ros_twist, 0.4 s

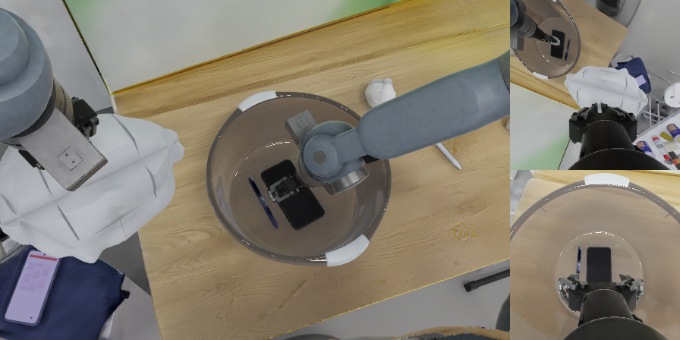R 429 -154 69, 23 3 -97, 13 -99 0, 103. L 469 182 410, 32 3 -95, -39 92 -10, 11. Camera 119 63 948, 39 -16 -91, -37 -93 0

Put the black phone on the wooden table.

right_twist: {linear: {x: 0.014, y: -0.002, z: -0.076}, angular: {x: 0.00, y: 0.00, z: -0.01}}
right_gripper: {position: 0.103}
left_twist: {linear: {x: 0.000, y: 0.000, z: 0.000}, angular: {x: 0.00, y: 0.00, z: 0.00}}
left_gripper: {position: 0.000}
